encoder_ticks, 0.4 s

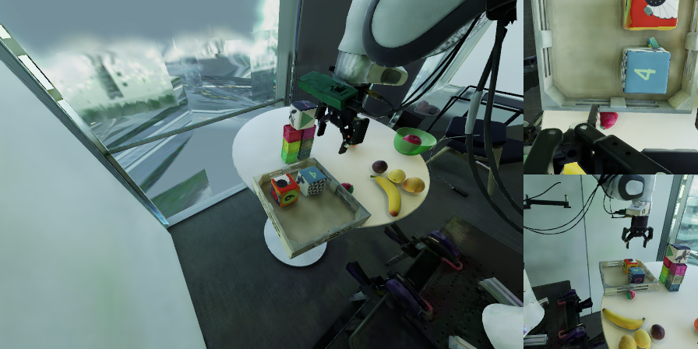R joints 26 2 -19 -124 5 126 109, 540 71 230, 0 2 -100, 99 -14 0, 87. Camera 311 446 516, 59 -37 -72, -54 -84 -1
2341,2073,1836,639,2105,3483,3288,87

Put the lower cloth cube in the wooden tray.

2346,2033,1840,619,2075,3463,3329,87
